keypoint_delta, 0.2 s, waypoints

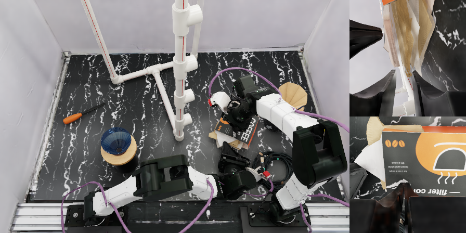R 204 898 470, -32 93 16, 44 0 90, 0. L 172 932 408, 24 23 94, -9 97 -22, 23. Camera 976, -2 86 50, 100 2 0

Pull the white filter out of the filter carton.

R499502500500500498500500498 L499501499497501501497492503
